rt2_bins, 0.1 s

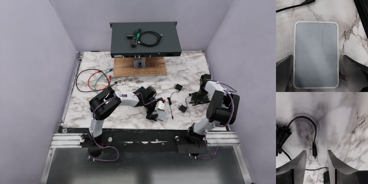R 250 -374 26, 1 -19 -98, -100 -7 0, 36. L 167 -102 21, -31 -75 -58, -94 35 5, 89. Camera -171 38 933, 49 -1 -87, -1 -100 0

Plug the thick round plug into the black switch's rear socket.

0 128 128 129 128 128 128 153 127 128 133 128 130 128 0
